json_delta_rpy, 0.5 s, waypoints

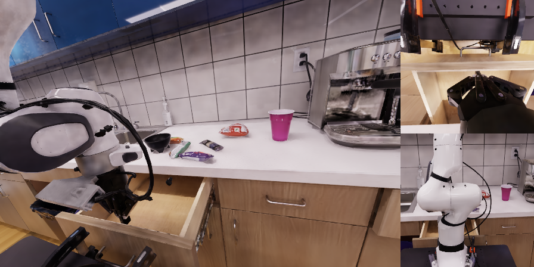R 289 20 -66, 0 0 -100, -2 100 0, 0. Camera 84 -306 245, 90 32 -30, 30 -95 -13

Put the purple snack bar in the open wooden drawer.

{"arm": {"position": {"x": 3.5, "y": -0.5, "z": -0.7}, "rotation": {"roll": 0.2, "pitch": -0.2, "yaw": 0.0}}}
